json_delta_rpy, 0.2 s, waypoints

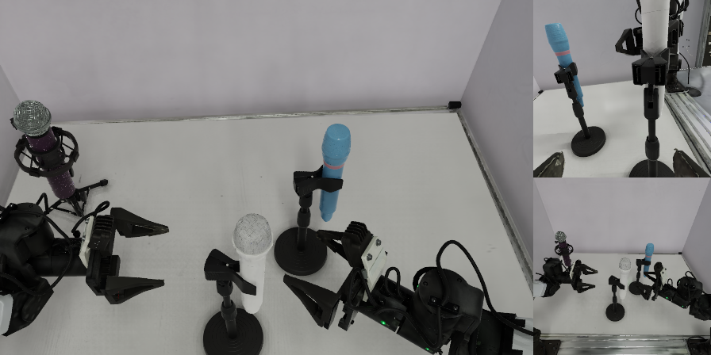R 196 -73 282, 60 80 -1, -80 60 6, 84. L 236 149 240, 0 -100 -4, -99 1 -12, 83. Camera -125 -1 861, 63 -2 -78, -5 -100 0

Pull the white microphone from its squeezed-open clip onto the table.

{"right": {"position": {"x": -30.8, "y": 25.4, "z": 41.9}, "rotation": {"roll": -0.4, "pitch": -3.4, "yaw": 2.6}}, "left": {"position": {"x": -3.0, "y": -27.1, "z": 33.5}, "rotation": {"roll": 2.6, "pitch": 5.8, "yaw": -5.7}}}
